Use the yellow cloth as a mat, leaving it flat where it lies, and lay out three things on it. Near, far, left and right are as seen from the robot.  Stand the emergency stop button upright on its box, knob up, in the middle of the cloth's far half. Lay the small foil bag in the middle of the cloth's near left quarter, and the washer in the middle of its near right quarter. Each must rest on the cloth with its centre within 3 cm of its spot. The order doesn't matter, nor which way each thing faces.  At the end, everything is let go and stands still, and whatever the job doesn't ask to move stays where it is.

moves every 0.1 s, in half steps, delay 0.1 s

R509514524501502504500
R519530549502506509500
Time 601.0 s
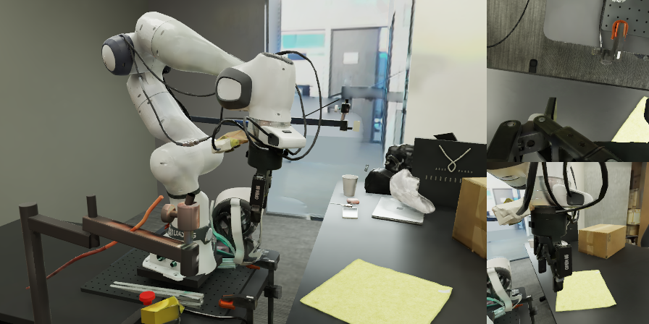C513 R508581454489599503519499598083e430484531

R520530553502506509500
R528538567504508509493
R531540571506510509493
R533546580506512511494
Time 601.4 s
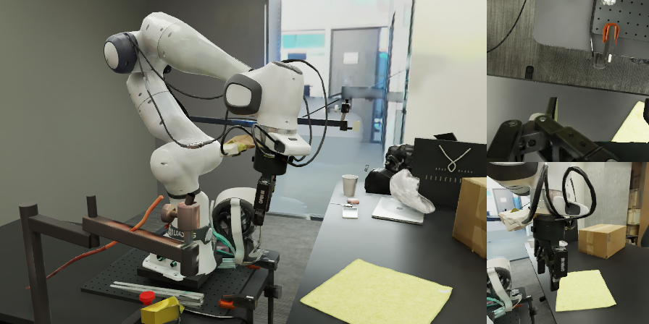C513 R511586462484599505521498598076e432483530

R527534560504510509500
R527536560504510509500
R530538565504510509500
R534546576504512509500
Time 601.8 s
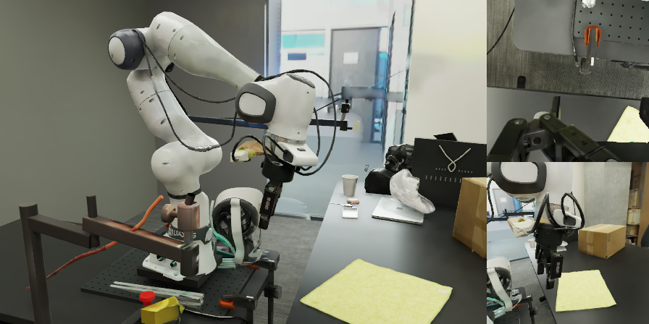C513 R514591472479597509525497597076e435481528

R529536559503510507500
R529538561503510507492
R532540563502510509492
R536548576504512509494
